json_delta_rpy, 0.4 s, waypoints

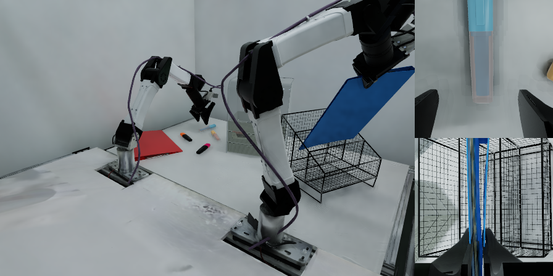R 299 -410 386, 84 -6 -53, -39 -76 -53, 6. L 543 373 60, 56 -9 -83, -16 -99 0, 62. Camera -548 -538 516, 72 58 -37, 63 -78 0

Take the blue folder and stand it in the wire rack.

{"right": {"position": {"x": 11.6, "y": -4.1, "z": -20.9}, "rotation": {"roll": 1.6, "pitch": 3.4, "yaw": 1.3}, "grip": 0.00}, "left": {"position": {"x": 0.2, "y": 0.0, "z": 0.1}}}
